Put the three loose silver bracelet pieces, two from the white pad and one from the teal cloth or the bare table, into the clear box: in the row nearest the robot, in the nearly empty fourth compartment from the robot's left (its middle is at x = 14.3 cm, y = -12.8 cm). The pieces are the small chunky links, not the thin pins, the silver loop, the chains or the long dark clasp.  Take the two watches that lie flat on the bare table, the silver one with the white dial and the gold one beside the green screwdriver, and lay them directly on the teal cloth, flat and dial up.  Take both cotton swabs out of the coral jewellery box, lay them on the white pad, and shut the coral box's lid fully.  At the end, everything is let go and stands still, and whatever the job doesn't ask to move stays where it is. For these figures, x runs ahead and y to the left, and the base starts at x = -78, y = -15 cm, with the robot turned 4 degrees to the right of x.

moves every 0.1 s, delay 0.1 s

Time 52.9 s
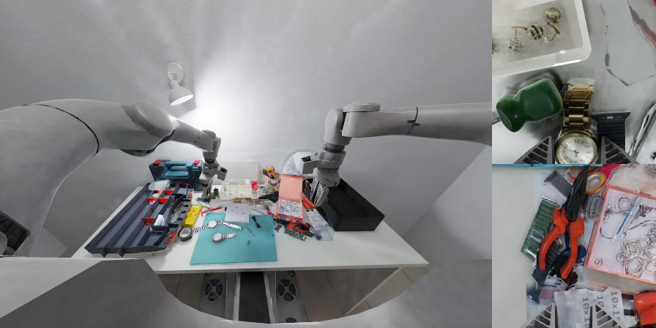C530 R571610355500600500503500600026e621524292 L442644404480598503482499402037e449516326 E500530

L498501500500500500494
L499501500500500500494
L500493499500500500494
L500485499500500500504
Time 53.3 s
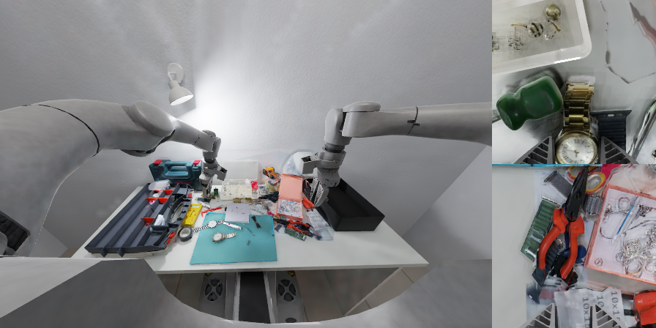C530 R571610355500600500503500600026e621524292 L442644404480598503481499402036e449515326 E500530

L503470500
L505459500
L504472501
L501488501
